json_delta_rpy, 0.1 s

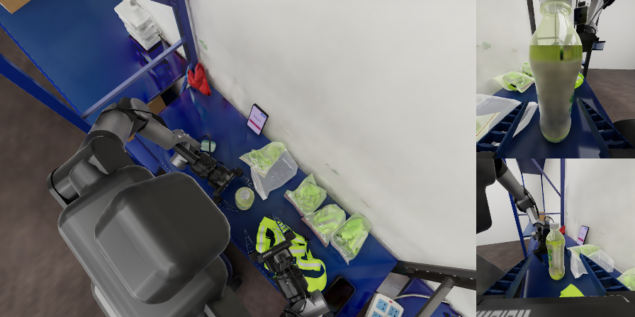R 229 -119 168, 21 98 -3, 98 -21 0, 100. L 255 -8 76, 21 -97 -9, -98 -21 -2, 99. Camera 144 -105 1104, 18 21 -96, 76 -65 0

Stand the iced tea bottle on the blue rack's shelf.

{"left": {"position": {"x": 0.6, "y": 0.1, "z": -0.5}, "rotation": {"roll": 0.2, "pitch": -0.2, "yaw": 0.3}, "grip": 0.99}}
